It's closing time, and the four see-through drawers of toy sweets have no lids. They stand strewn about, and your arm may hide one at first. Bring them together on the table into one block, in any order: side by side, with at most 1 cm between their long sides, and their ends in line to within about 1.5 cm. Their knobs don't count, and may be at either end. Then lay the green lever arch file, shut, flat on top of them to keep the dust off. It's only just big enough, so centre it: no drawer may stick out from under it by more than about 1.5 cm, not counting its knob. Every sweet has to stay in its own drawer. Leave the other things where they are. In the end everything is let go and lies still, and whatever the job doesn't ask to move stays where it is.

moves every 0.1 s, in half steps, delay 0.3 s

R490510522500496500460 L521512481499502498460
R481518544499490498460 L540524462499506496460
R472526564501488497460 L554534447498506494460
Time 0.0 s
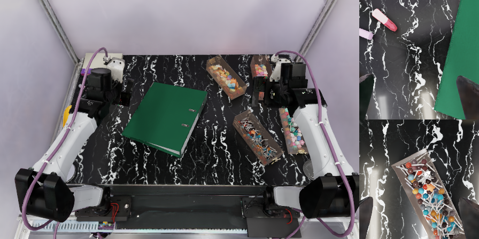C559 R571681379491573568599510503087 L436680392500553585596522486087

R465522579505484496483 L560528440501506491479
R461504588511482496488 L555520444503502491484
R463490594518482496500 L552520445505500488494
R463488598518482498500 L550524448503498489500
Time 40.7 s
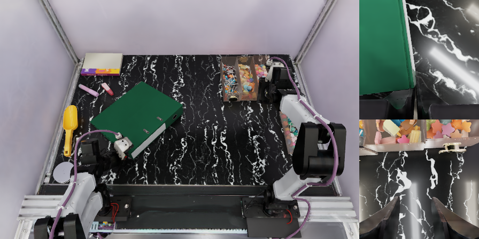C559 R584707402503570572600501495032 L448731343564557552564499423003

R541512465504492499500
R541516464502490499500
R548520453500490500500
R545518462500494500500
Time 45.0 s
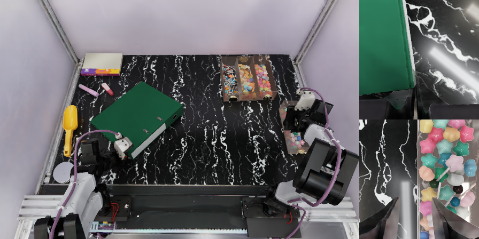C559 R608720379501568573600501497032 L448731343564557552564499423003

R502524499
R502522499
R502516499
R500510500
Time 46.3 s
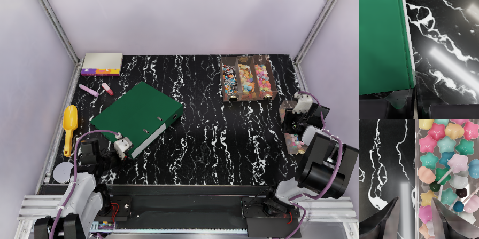C559 R608725379502568574600501497032 L448731343564557552564499423003

R500500500500502500469
R500500500500502500469
R500500500500502500480
hold
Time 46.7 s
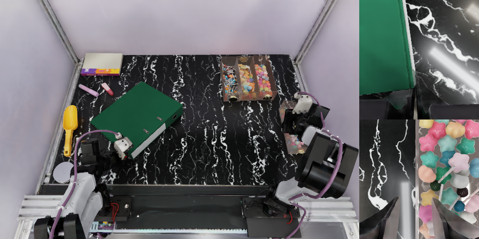C559 R608725379501568574600501497021 L448731343564557552564499423003

hold
hold
R500490500
R500476500
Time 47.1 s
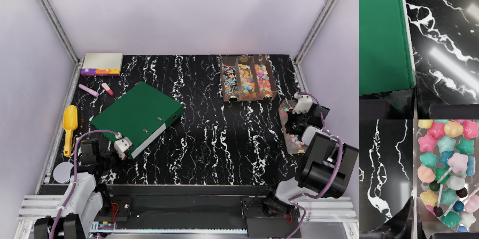C559 R609725379502568574600501497002 L448731343564557552564499423003

R500454500
R500432500
R501434502
R505440509
R509450516507500496499
R511454520509500495499
R514450525512500492499
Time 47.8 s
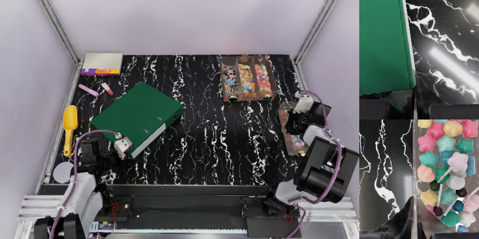C559 R607722376500571570600504497002 L448731343564557552564499423003

R514454525512500492499
R511466520511500494499
R506482511507500496499
R503496503
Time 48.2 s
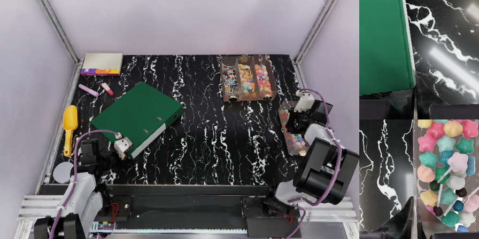C559 R608719377500570571600503497002 L448731343564557552564499423003

hold
hold
R471502501
R441502500
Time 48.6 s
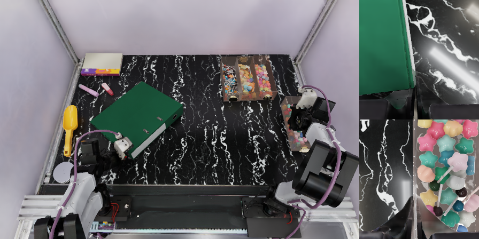C559 R608716379501568573600502497002 L448731343564557552564499423003

R417502498
R427508496
R434512492496506501499
R437516493496508501499
R425518489496508499499
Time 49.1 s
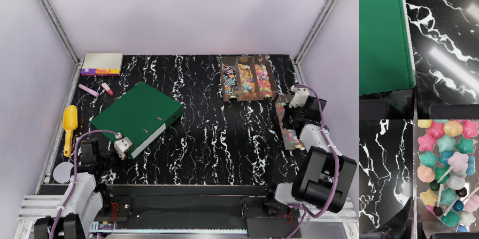C559 R597714380499567574600501501002 L448731343564557552564499423003

R438518491498506501499
R443514491498510501499
R443516493497512499499
R430516493497512499499
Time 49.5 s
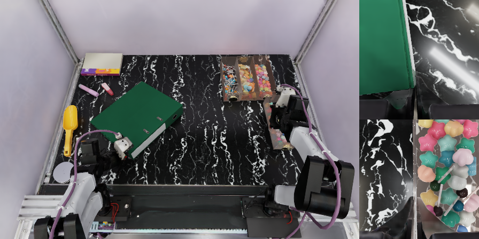C559 R585714379497568574600502503002 L448731343564557552564499423003

R443516491497508499499
R447516492497510499499
R449514491499514496499
R435514494499514496499
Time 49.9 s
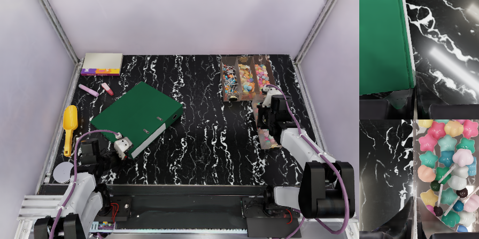C559 R572714379495568573600502504002 L448731343564557552564499423003

R446514495499510496499
R451514499497512497499
R451512505499514496499
R437508508498514494499
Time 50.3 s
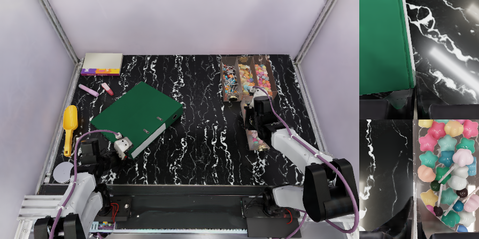C559 R560715378495568574600503505002 L448731343564557552564499423003

R446506507499512496499
R449506506499512496499
R451508503498514494499
R439510501497514490499
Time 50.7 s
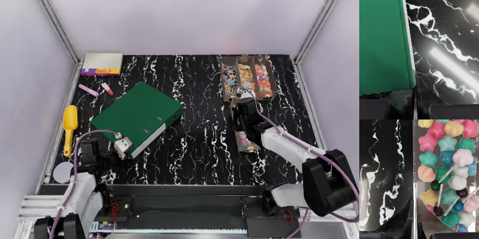C559 R549715378494568573600504505002 L448731343564557552564499423003

R451512499497512490499
R452512501497512490499
R458514505499514490499
R444516508498514488499
